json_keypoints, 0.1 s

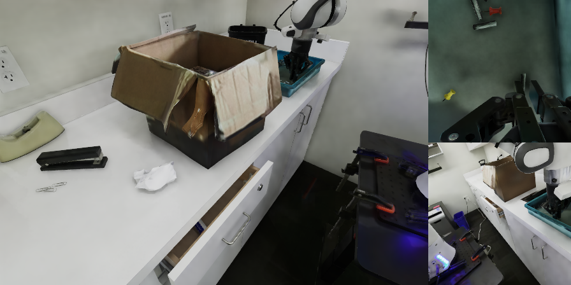R 509 -366 27, 0 0 -100, -90 44 0, 15. Camera 398 623 439, 35 -68 -64, -89 -45 -1
{"arm": {"points": [508.7, -366.7, 147.0, 524.3, -373.8, 27.0, 493.2, -358.7, 27.0]}}

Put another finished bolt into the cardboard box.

{"arm": {"points": [509.5, -366.2, 141.1, 525.0, -373.1, 21.0, 494.0, -358.0, 21.1]}}
